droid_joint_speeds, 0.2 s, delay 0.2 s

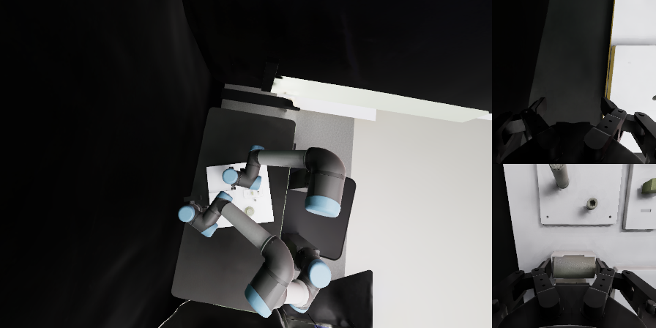R joints -184 -70 117 -137 -91 -200, 525 -160 32, 0 -2 -100, -28 96 -2, 64. L joints -207 -50 81 -121 -90 47, 693 52 41, 0 0 -100, -96 -28 0, 85. Camera 434 -82 1293, 2 -14 -99, -99 -16 0

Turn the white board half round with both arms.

[0.00, 0.00, 0.00, 0.00, 0.00, 0.00, 0.72, -0.02, -0.02, 0.08, -0.06, 0.00, -0.02, 0.00]
